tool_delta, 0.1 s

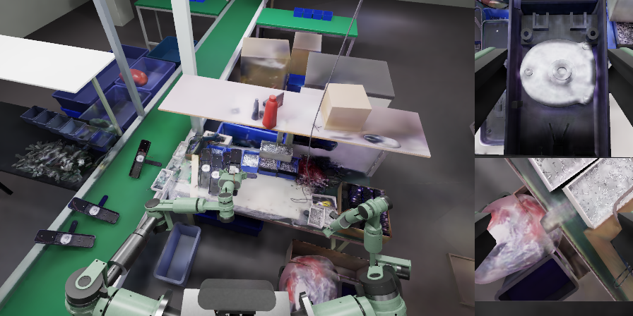R 474 1119 503, 0 96 27, 78 -17 60, 75. L -1 1011 745, 10 58 81, 99 1 -12, 61. Camera 1244, 1 77 63, 100 -2 0

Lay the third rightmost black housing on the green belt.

R500500500 L509496469500501500487
